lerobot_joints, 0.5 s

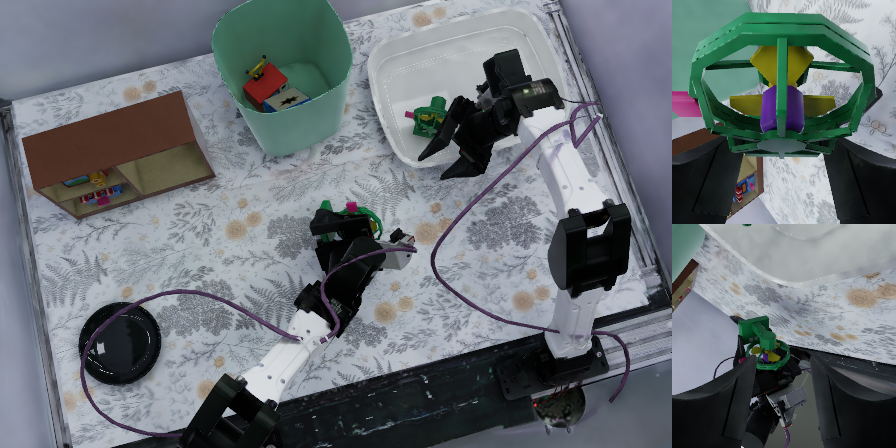R joints -1 117 101 -67 -35 46, 396 -192 155, 11 57 -82, -67 -56 -48, 51. L joints -52 100 60 -4 -23 51, 342 18 111, 73 -28 -63, -67 -8 -74, 66. Camera 57 88 1387, 22 -6 -97, -27 -96 0
{"right_j1.pos": -0.7, "right_j2.pos": 117.3, "right_j3.pos": 101.3, "right_j4.pos": -67.0, "right_j5.pos": -35.3, "right_j6.pos": 46.4, "right_grip.pos": 56, "left_j1.pos": -52.3, "left_j2.pos": 99.8, "left_j3.pos": 60.3, "left_j4.pos": -4.1, "left_j5.pos": -23.4, "left_j6.pos": 50.8, "left_grip.pos": 71}

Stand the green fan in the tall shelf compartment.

{"right_j1.pos": -10.0, "right_j2.pos": 120.7, "right_j3.pos": 106.0, "right_j4.pos": -55.9, "right_j5.pos": -37.9, "right_j6.pos": 34.2, "right_grip.pos": 57, "left_j1.pos": -45.0, "left_j2.pos": 93.4, "left_j3.pos": 45.8, "left_j4.pos": 15.6, "left_j5.pos": -20.4, "left_j6.pos": 40.9, "left_grip.pos": 26}
